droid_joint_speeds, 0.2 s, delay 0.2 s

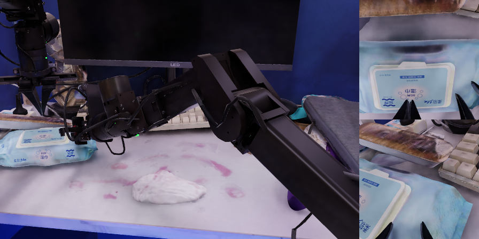R joints 54 154 125 7 -9 10, 387 304 53, 37 83 -41, 84 -49 -24, 25. L joints 14 107 94 -70 -3 -18, 373 382 112, 6 4 -100, 48 -88 -1, 0. Camera -305 -116 400, 90 23 -37, 25 -97 0

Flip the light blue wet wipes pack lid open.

[0.00, -0.01, -0.03, 0.03, -0.02, -0.01, 0.73, 0.00, 0.00, 0.00, 0.00, 0.00, 0.00, 1.00]
